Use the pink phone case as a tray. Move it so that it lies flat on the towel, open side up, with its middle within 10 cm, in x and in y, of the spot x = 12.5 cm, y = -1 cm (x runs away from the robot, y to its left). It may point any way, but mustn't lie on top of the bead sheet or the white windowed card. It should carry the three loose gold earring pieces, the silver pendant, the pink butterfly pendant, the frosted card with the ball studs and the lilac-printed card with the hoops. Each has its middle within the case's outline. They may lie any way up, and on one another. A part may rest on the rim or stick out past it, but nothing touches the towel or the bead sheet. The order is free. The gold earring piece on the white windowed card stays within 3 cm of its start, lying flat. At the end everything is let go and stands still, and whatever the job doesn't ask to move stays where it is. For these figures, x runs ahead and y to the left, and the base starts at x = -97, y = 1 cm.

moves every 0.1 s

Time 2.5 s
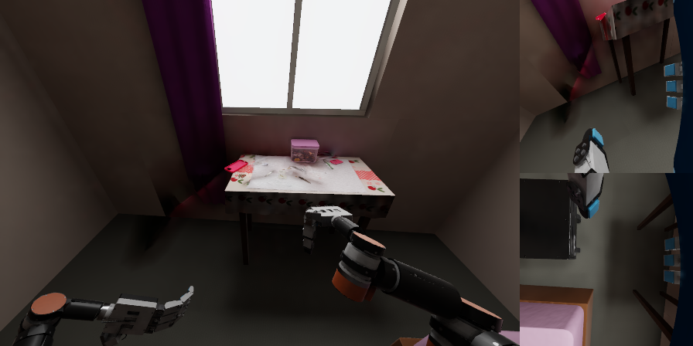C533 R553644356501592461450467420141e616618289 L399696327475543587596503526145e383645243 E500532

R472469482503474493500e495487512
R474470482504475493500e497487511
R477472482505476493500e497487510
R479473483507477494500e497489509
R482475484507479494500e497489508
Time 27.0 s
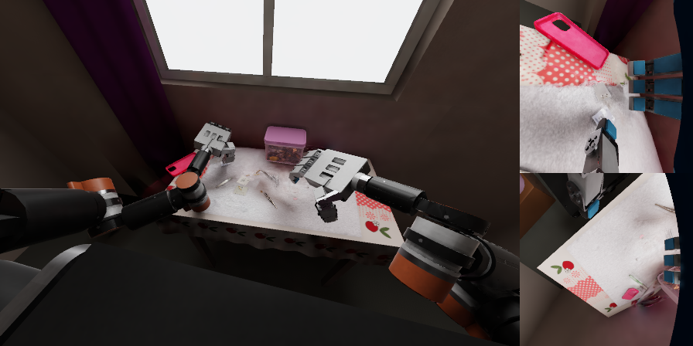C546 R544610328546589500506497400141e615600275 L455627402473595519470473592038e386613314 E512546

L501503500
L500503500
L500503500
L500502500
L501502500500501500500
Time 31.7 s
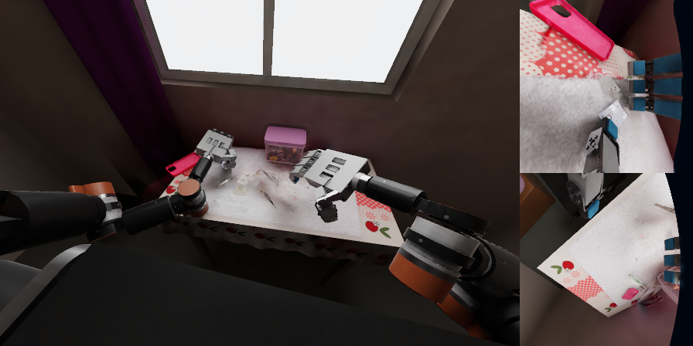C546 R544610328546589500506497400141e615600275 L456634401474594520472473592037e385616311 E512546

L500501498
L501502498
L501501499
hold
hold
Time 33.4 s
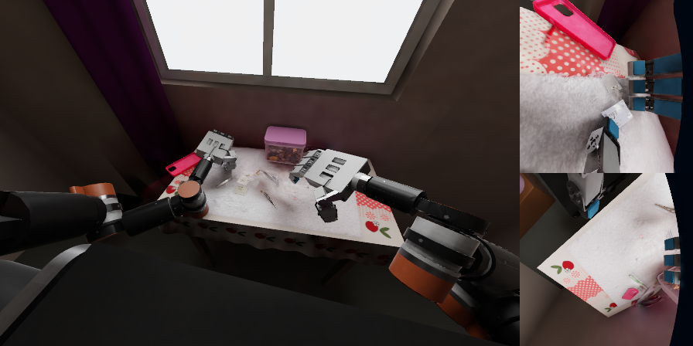C546 R544610328546589500506497400141e615600275 L456634399474594520472473592036e386616311 E512546

L501502499
L501502499
hold
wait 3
L500501500499500500496
hold
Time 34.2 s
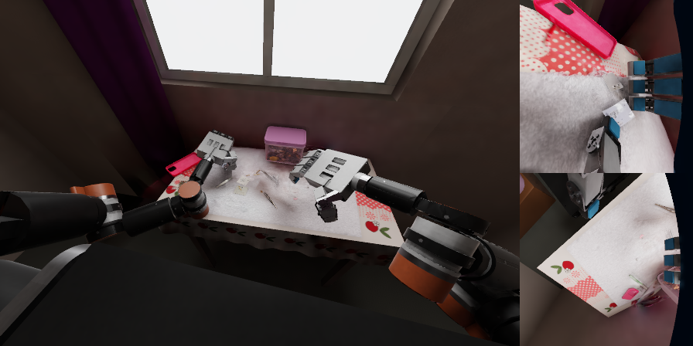C546 R544610328546589500506497400141e615600275 L457635399474595519472474592034e386616311 E512546

L500501500499500499500
hold
L500501500499500500492
L500502500498500500491
L500501500498500499496
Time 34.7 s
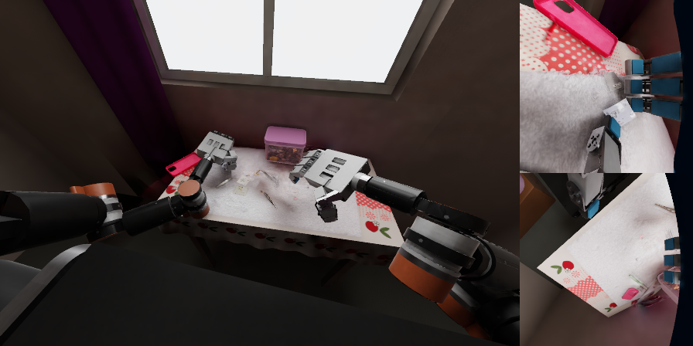C546 R544610328546589500506497400141e615600275 L457635399475595517472476593024e386616311 E512546

L499501500
L500501500499500499495
hold
L499500500500500500495
L499501500500500500495
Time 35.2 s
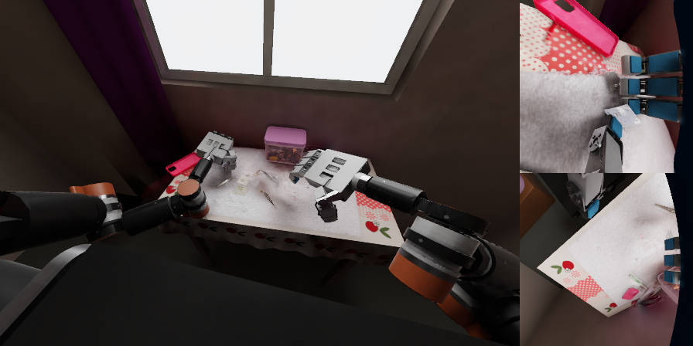C546 R544610328546589500506497400141e615600275 L457636399475596516472477593008e386616311 E512546

L500501501500500500492
L500501500500500500492
hold
hold
hold
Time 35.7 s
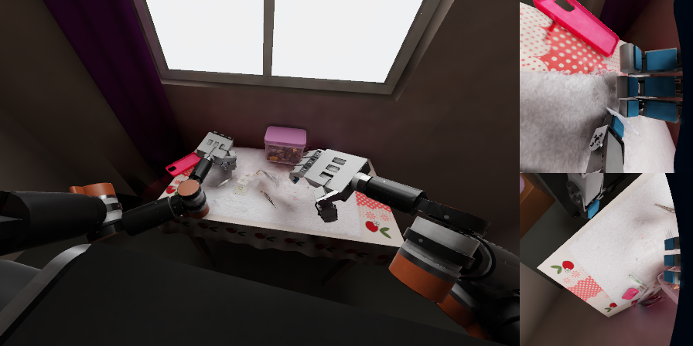C546 R544610328546589500506497400141e615600275 L457636399475596516472477593000e386616311 E512546

hold
L500498500
L500495500
L500490501
L500487501
L500481500
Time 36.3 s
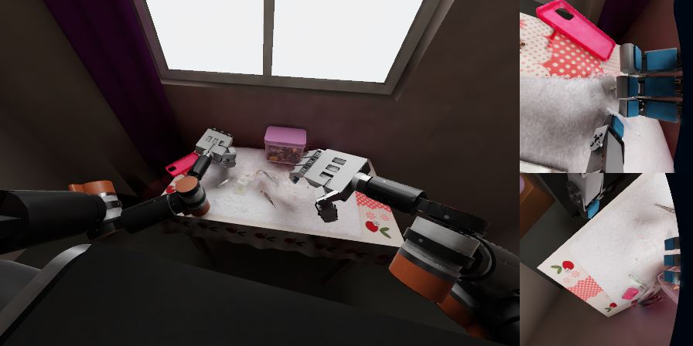C546 R544610328546589500506497400141e615600275 L457631399475596516472477593000e386615312 E512546

L500477500
L501487500
L501497500
hold
hold
L494500500500502500500
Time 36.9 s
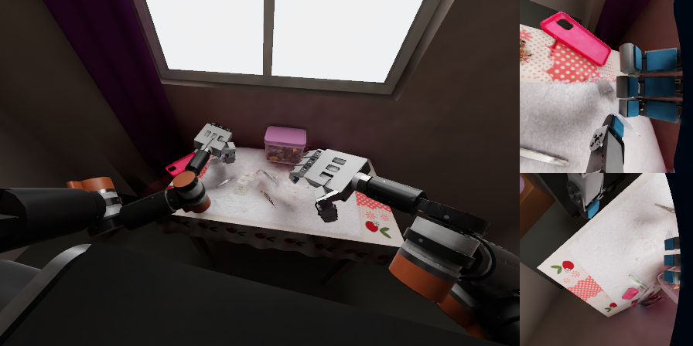C546 R544610328546589500506497400141e615600275 L456626399476596516473477594000e385613314 E512546

L488500500499505500500
L485500500499505500500
L485499500499505499500
L486500500499506499500
L487500501500505500500
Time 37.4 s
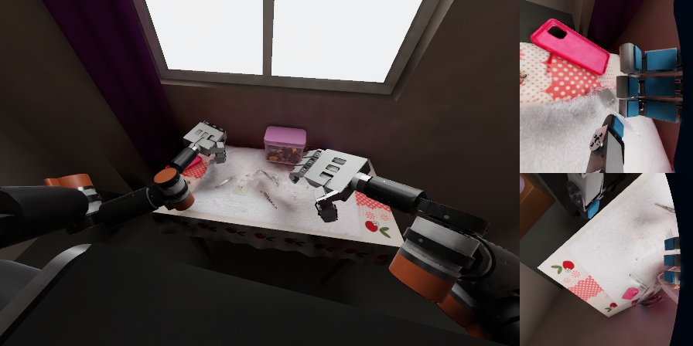C546 R544610328546589500506497400141e615600275 L449626399479596517483479596000e371610315 E512546

L486500501499504500500
L486500500499505499500
L486500500499506499500
L485500501499505500500
L485499501500505499500
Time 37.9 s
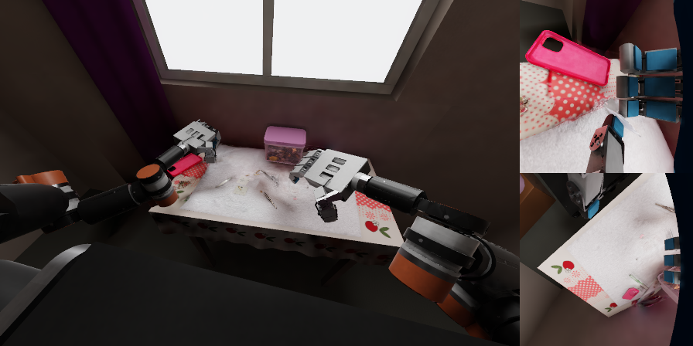C546 R544610328546589500506497400141e615600275 L442626399482597517493481598000e359606314 E512546

L487500500499505499500e477486499
L486501500499504500500e478483500
L485499501500505500500
L485500501499506500500
L485500501499505500500
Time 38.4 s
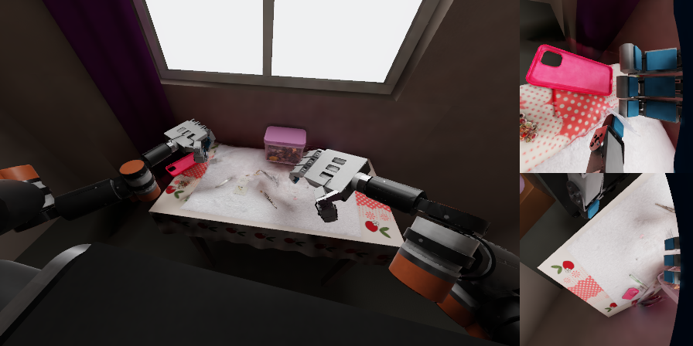C546 R544610328546589500506497400141e615600275 L435625399485597517503483599000e348599312 E512546

L485500501499505500500
L486500500499505499500
L486500501500504499500
L485501501499505500500
L485500500499505500500e490497494
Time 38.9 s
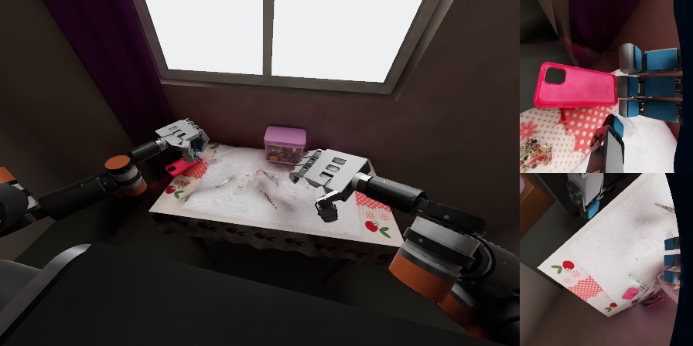C546 R544610328546589500506497400141e615600275 L428625399488598517514485598000e341598308 E512546

L485500501499505499500
L486501500499505499500
L487500500499504499500
L487500501499505499500
L486500501500505500500
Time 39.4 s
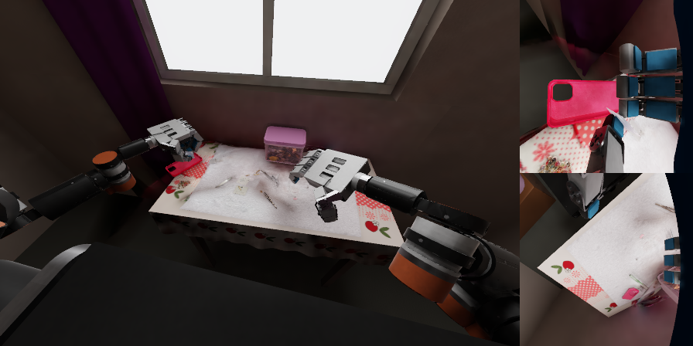C546 R544610328546589500506497400141e615600275 L420625399492598516523486596000e338598305 E512546

L486500500499504500500
L488501500499504499500
L489500501499504499500e502508498
L491500500499504499500e503507499
L490501502500503500500
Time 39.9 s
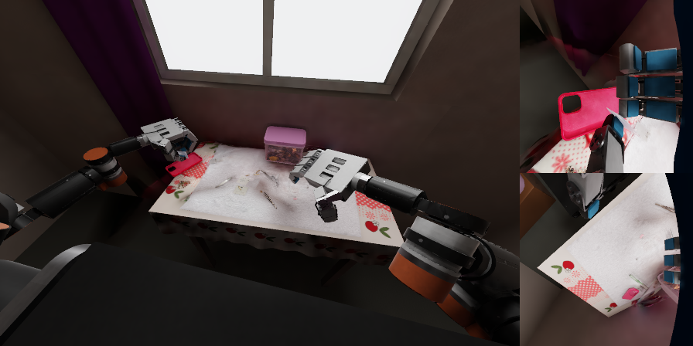C546 R544610328546589500506497400141e615600275 L414625399494599515531487594000e337599304 E512546

L494500501
L496502501500501500500
L497505500
L497505500500501500500
L497505500e505509499
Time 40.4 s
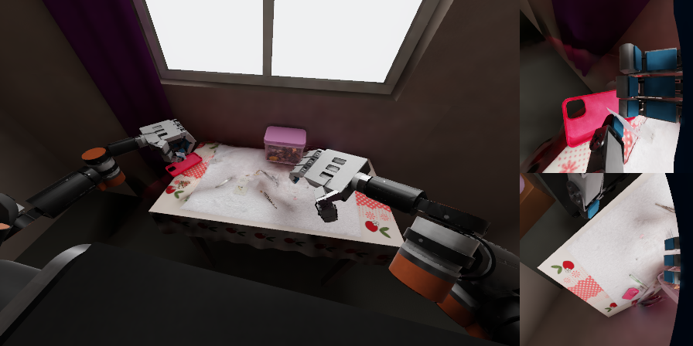C546 R544610328546589500506497400141e615600275 L412627399494599515533487593000e338600304 E512546

L498504500500501499500e505509499
L497504500
L498503500499501500500
L499503500
L500503500
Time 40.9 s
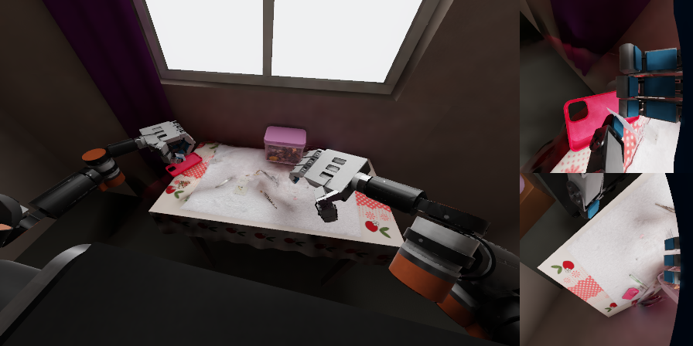C546 R544610328546589500506497400141e615600275 L411629399495599515535488593000e339602304 E512546

L500504500
L500503500e504507499
L500502500e504507499
L499502501
L500503500
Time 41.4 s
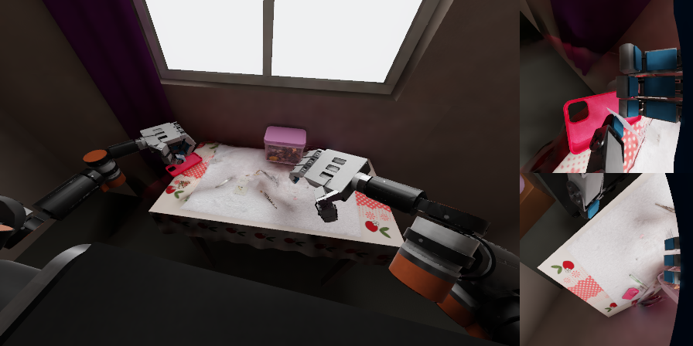C546 R544610328546589500506497400141e615600275 L411630399495599515535488593000e340604304 E512546

L500503500
L500502500
L500502500
L500503500
L500503500
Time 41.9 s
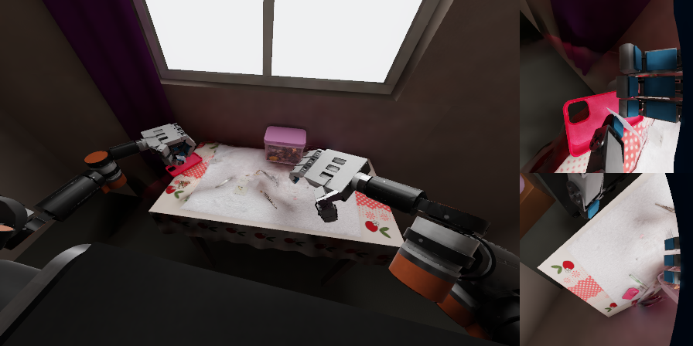C546 R544610328546589500506497400141e615600275 L411631399495599515535488593000e341604304 E512546

L500502500
hold
hold
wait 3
L500501500500500500526
L500501500500500500526
